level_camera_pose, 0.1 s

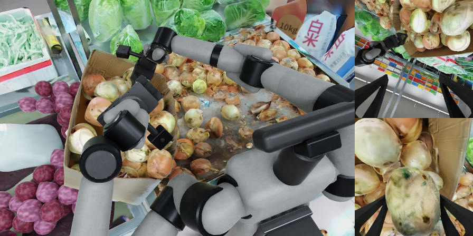R -147 701 738, -46 87 17, 19 -8 98, 81. L -119 490 427, -25 63 73, -71 39 -58, 89. Camera 1068, 0 79 62, 100 0 0
R463675435454587517519492598081 L470622357475563573429539442089

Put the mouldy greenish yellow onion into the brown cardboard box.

R461678435453587517519492598040
